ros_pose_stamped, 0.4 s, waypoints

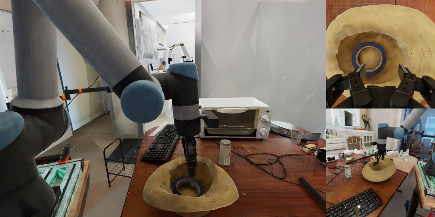R 442 22 146, 3 -8 -100, -29 -95 7, 62. Camera 269 -379 455, 23 93 -28, 97 -25 -5
pose: {position: {x: 0.4424, y: 0.0220, z: 0.1460}, orientation: {x: 0.988, y: -0.147, z: 0.021, w: 0.039}}
gripper: {position: 0.0617}

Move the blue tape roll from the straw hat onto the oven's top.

pose: {position: {x: 0.4356, y: 0.0131, z: 0.0379}, orientation: {x: 0.988, y: -0.147, z: 0.002, w: 0.037}}
gripper: {position: 0.0298}
